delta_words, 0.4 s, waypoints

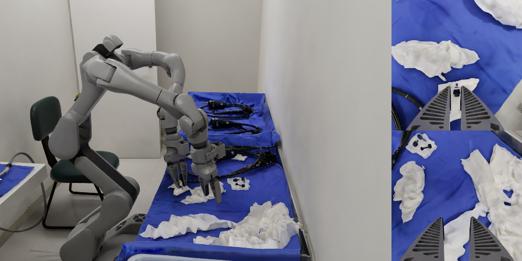R 64 719 1230, 20 96 17, 62 0 -78, 60. L -67 799 1472, 17 96 -22, -79 0 -61, 23. Camera 835, 0 34 94, 100 0 0

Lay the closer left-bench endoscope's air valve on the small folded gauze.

R right 0 open 2 L left 4 up 47 away 5 tipaway 0 open 5
